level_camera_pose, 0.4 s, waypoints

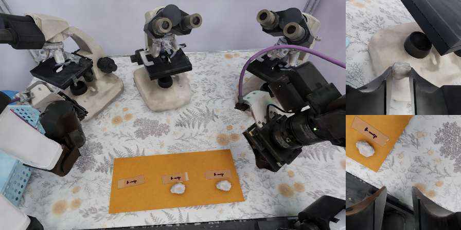R 211 442 213, -23 93 30, 77 -1 63, 39. L -333 476 417, -51 9 86, 79 -34 50, 23. Camera 571, -1 79 61, 100 1 0
R553610303477593530577499563039 L417619354449509586579466550023

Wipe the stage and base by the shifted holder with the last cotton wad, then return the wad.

L422619350463516591589480540000
